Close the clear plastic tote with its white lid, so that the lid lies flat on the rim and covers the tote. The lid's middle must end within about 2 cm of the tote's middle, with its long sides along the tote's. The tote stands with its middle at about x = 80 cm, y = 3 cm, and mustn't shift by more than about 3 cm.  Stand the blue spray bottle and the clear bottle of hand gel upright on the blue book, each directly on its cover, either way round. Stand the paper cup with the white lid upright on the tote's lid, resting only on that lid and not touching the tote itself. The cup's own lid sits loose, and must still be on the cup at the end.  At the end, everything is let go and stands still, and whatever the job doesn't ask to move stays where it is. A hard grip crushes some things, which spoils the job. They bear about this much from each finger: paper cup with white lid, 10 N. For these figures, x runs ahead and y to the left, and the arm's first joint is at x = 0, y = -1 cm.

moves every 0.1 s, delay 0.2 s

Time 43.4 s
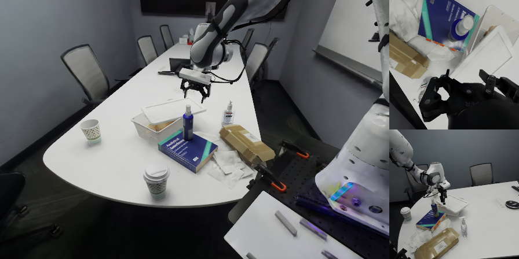C535 R504603457487599508406485532088e577472381

R510508551504513505500
R510508551504514505500
R510507552504514505500
R509507552504514505500
R509507552505513505500
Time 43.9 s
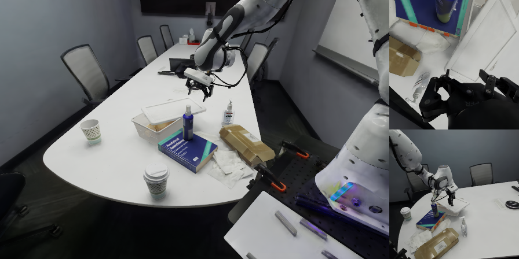C535 R508608475482597515413477544088e577480388

R509508553505513505500
R509508553505513505500
R508508552504513504500
R507506548504512504500
R504504543504511504500
